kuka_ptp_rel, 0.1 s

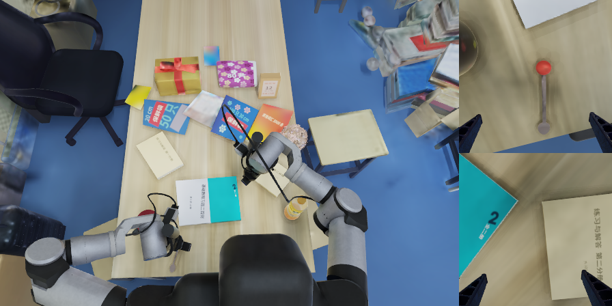R joints -70 -31 48 -74 -61 87 -84, 469 -75 150, 16 14 -98, 70 -72 0, 89. L joints -52 84 -75 -139 56 66 29, 221 246 109, 11 -3 -99, -28 -96 0, 102. Camera 63 29 1275, 40 -1 -92, -4 -100 -1

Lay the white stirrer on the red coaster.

R: GRIP(88.1)
L: PTP_REL {A1 0.03, A2 -0.18, A3 -0.06, A4 -0.31, A5 -0.31, A6 0.26, A7 -0.44}
L: GRIP(103.4)
